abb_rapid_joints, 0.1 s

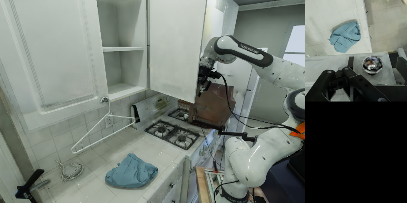R joints -3 -46 -39 -109 3 77 -79, 218 -254 498, 34 37 -86, -73 69 1, 70. Camera 329 567 777, 15 -91 -38, -99 -16 0
MoveAbsJ [-3.1,-45.8,-38.9,-109.5,3.0,76.7,-78.8], vmax, fine, tool0;
g_MoveTo 69.9;

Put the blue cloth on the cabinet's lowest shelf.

MoveAbsJ [-3.3,-45.5,-38.8,-109.3,2.8,77.4,-78.9], vmax, fine, tool0;
g_MoveTo 70.4;
